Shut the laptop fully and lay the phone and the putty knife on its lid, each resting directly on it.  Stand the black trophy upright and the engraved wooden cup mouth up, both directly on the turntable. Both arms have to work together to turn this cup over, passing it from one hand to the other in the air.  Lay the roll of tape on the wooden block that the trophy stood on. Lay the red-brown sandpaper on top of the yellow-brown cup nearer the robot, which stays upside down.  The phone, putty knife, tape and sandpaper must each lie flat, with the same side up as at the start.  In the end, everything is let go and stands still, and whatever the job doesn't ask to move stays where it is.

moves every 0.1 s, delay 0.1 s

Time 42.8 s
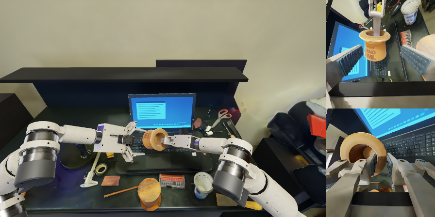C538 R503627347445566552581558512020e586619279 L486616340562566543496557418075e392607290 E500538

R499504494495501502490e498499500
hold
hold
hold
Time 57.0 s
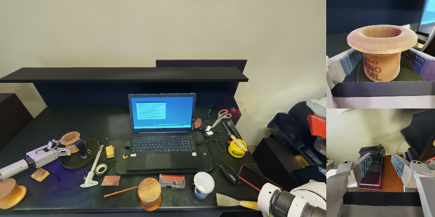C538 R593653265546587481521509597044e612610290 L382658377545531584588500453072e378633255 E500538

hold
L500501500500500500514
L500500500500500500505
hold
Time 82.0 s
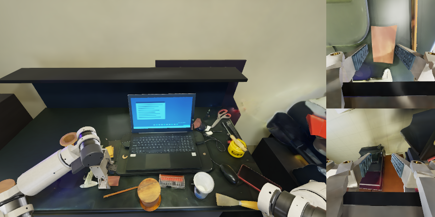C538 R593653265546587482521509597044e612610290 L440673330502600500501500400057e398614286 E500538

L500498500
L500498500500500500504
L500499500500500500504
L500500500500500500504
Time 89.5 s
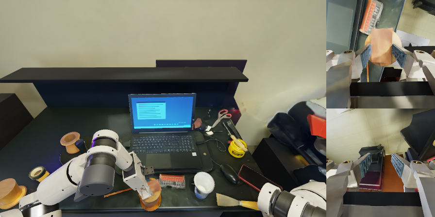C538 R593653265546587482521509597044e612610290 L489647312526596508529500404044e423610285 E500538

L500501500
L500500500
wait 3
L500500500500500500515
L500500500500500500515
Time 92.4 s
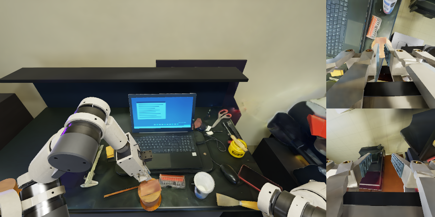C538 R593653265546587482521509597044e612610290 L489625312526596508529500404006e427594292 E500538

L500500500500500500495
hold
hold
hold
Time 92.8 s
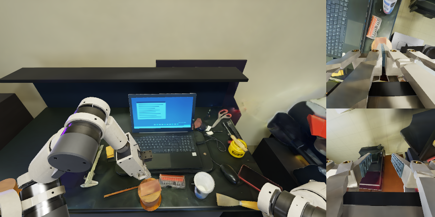C538 R593653265546587482521509597044e612610290 L489625312526596508529500404000e427594292 E500538

B505500500
L500500500500500500504 B510500500
B515500501
B519500501
B520499500
B520499500
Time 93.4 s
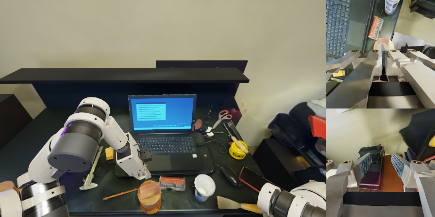C538 R589649264546587481522509597044e608607289 L486622311526596508528500404000e423591291 E500538

B520499500
B520499500
B520499501
B520498501
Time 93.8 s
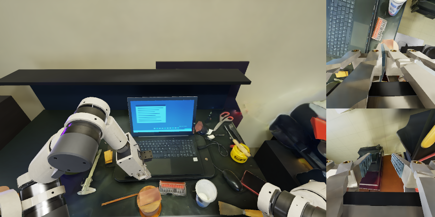C537 R591650263546587481522509597044e610607288 L488622311526596508528500404000e425591291 E500538

B519498500
B519498500
B519498500
B519498500
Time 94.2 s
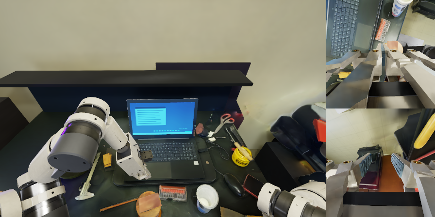C538 R592648263546587482521509597044e611606288 L488621310526596508529500404000e426590290 E500538

B520498500
B520498501
B520498501
B520498500
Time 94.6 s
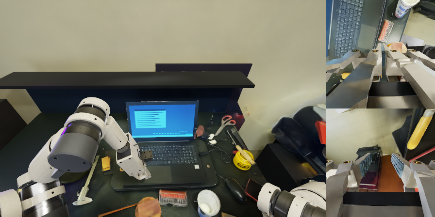C538 R593653264546587481522509597044e612611289 L490626312526596508528500404000e427595292 E500538

B520497500
B520497500
B519497500
B519498501
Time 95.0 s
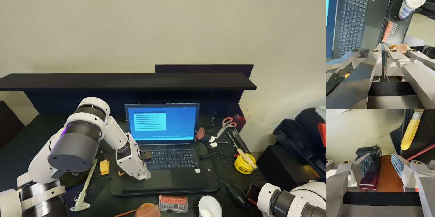C537 R592647266546587482521509597044e611604291 L489619312526596508529500404000e426588292 E500538

B519498501
B519498500
B520498500
B520498501
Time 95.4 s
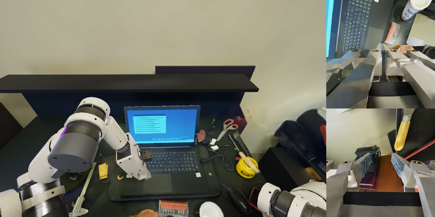C538 R588650259546587481523509597044e608608284 L486623308526596508528500404000e423592288 E500538

B520498501
B520497500
B515498500
B510498500
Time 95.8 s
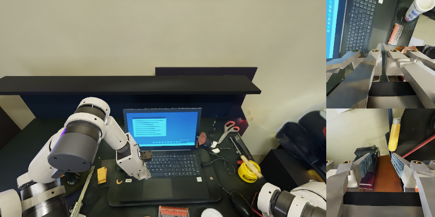C538 R588651264546587481522509597044e608609288 L485624311526596508528500404000e423593291 E500538

B505498500
hold
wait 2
L499502502498498500500e499501500
L496506506494495498500e493503502
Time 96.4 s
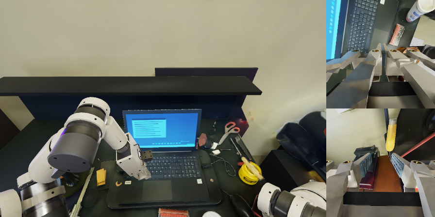C538 R586648259546587481522509597044e605606284 L483621307526596507529500404000e420590287 E500538

L492511511489490495500e485506503
L488515517484485493500e479508504
L485516522480481491500e474509504
L482514527478477488500e470510503
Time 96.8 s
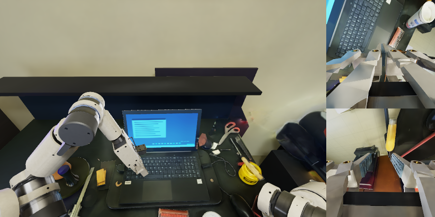C538 R586648259546587481522509597044e605606284 L478627314537592491547473416000e411593288 E500538

L479510534476473484500e465511502
L476506541476471481500e464510500
L471500547478470480500e464509498
L467494552480469478500e465508497
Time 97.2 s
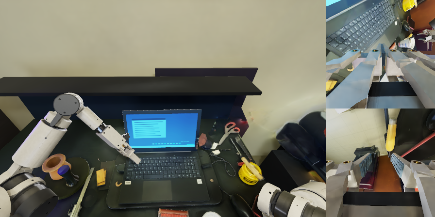C538 R586648259546587481522509597044e605606284 L468629331568572485561433458000e396598288 E500538

L460490555482468477500e466507495
L456487554485470479500e469506494
L455487550488473481500e474503495
L457488542491478483500e479503495
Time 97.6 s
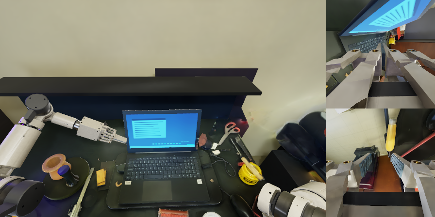C538 R586648259546587481522509597044e605606284 L449623354590544508544410501000e383600285 E500538

L465491530494484487500e485501496
L480494517497491493500e492501497
L492498506499496498500e497501499
hold
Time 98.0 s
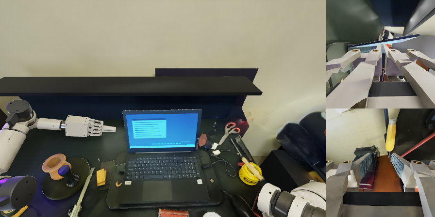C538 R586648259546587481522509597044e605606284 L439621362592533520531406512000e378600284 E500538

hold
hold
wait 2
L506495513503496495500e507500501
L514485541509486486500e522505499
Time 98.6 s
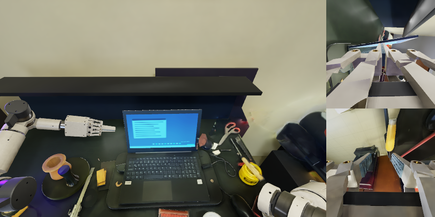C538 R586648259546587481522509597044e605606284 L439620364592532523530405511000e380601284 E500538

L515482557510479481500e532508496
L509491542506483486500e526506496
L503498514502493495500e512504497
hold
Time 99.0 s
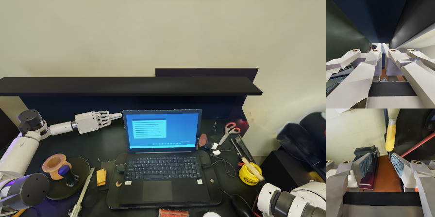C538 R586648259546587481522509597044e605606284 L444615382588509547508400504000e389604283 E500538

hold
hold
hold
L506500500500500500490
L512500500
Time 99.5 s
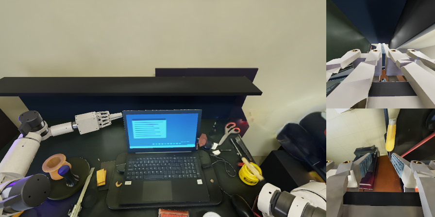C538 R586648259546587481522509597044e605606284 L444615382588509547508400504000e390604282 E500538

L514500500
L514500500
L514500500
L514500500
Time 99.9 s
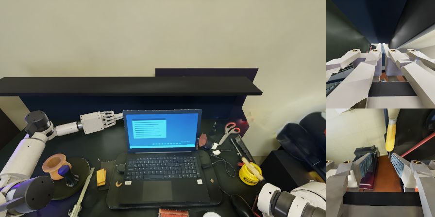C538 R586648259546587481522509597044e605606284 L450615382588509547508400504000e394605282 E500538

L514500500
L514500500
L509500500
L503498494502502502500
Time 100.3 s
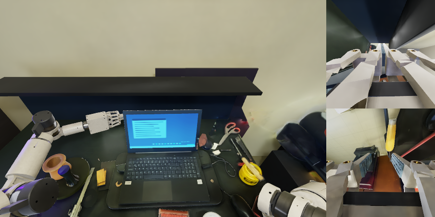C538 R586648259546587481522509597044e605606284 L456615382588509547508400504000e397605282 E500538

L500497488503504505500
L500496487503504505500e495508496
L500496489503503504500e495508496
L500499489503503505500
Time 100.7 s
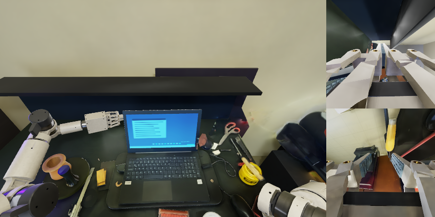C538 R586648259546587481522509597044e605606284 L456613378589512543514401500000e396607281 E500538

L501498488503503505500
L501498486503504505500
L500498486503504505500
L500499487503503505500
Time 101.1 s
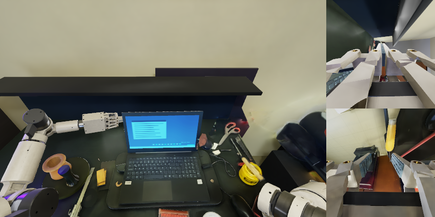C538 R586648259546587481522509597044e605606284 L456612371590518538522403493000e396609279 E500538

L500499487503503505500
L500499486503504505500
L500500488502504504500
L501500489502503504500
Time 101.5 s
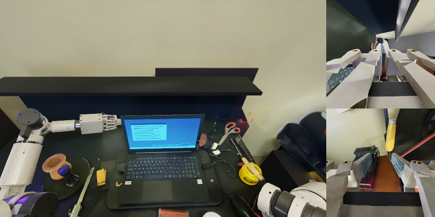C538 R586648259546587481522509597044e605606284 L456612366591523535528405489000e396611278 E500538

L501501487503503505500
L500501486503504506500
L500501486503504506500
L500501487503504505500
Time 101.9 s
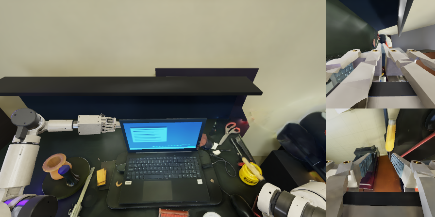C538 R586648259546587481522509597044e605606284 L456612360590530530536409482000e395612277 E500538

L500502487503504505500
L500502486504504505500
L501502488503503504500
L500503488503503504500
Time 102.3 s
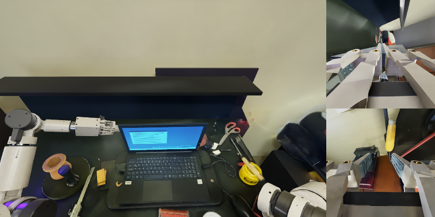C538 R586648259546587481522509597044e605606284 L457613354590535527542412476000e394613276 E500538

L500504487503503505500
L500504487503504505500
L500504487503504505500
L500504487503504506500
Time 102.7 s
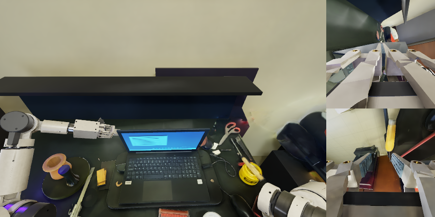C538 R586648259546587481522509597044e605606284 L457614348588541524547417470000e394614275 E500538

L501505487503504506500
L500505487503504505500
L500504490502503504500
L501504490503503505500
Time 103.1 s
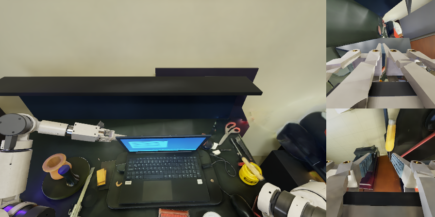C538 R586648259546587481522509597044e605606284 L457616344586547521551422464000e394615275 E500538

L501505488504504506500
L501506488504504506500
L500505491502503504500
L500505491502504504500e495501500
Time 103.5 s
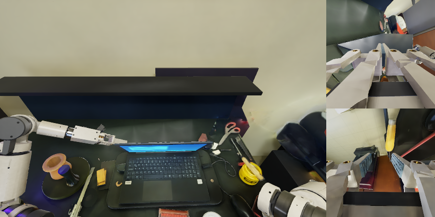C538 R586648259546587481522509597044e605606284 L457618338583553518555428457000e393616274 E500538

L501506489504505506500
L501507488504504506500
L501505493502502503500
L501506493502503504500
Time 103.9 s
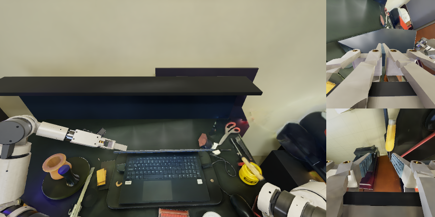C538 R586648259546587481522509597044e605606284 L458621334580558516558435451000e392616274 E500538

L501508490503505506500
L501508489504505506500
L500506491503503504500
L501507492503503504500
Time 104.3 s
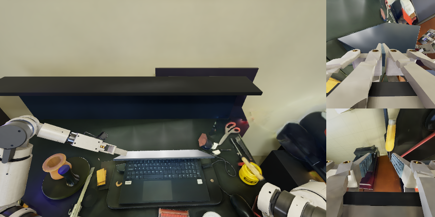C538 R586648259546587481522509597044e605606284 L458624330576564514560442445000e392617274 E500538

L501509491503504506500
L501510489503505506500
L501506494502503504500
L501506494503503504500
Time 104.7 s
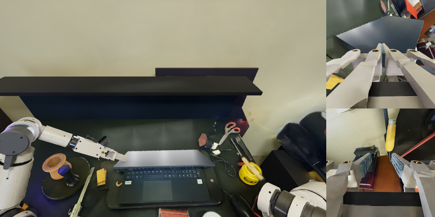C538 R586648259546587481522509597044e605606284 L459627327571569513561449439000e392618273 E500538

L501509492504504505500
L501511491503504506500
L500508493502503504500
L501509493503504504500
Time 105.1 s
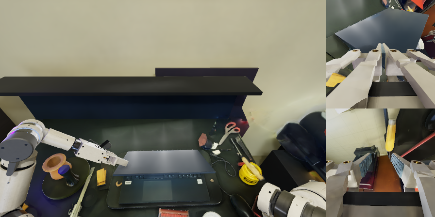C538 R586648259546587481522509597044e605606284 L459631323566574512561456434000e392618272 E500538

L501511493504504506500
L501512492503504506500
L501507495502503504500
L501507495502503504500e506502498
